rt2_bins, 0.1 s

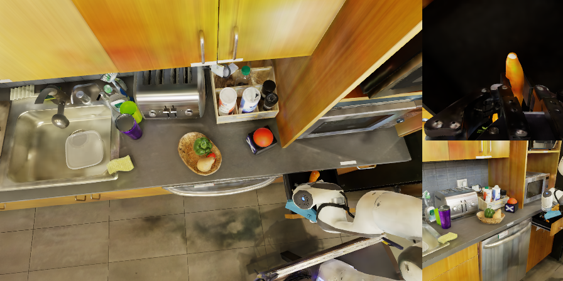R 381 -66 -87, 5 -49 -87, 71 63 -31, 20. Camera 435 425 1095, 28 -9 -96, -33 -95 -1

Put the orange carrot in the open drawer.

0 130 127 127 128 128 128 255
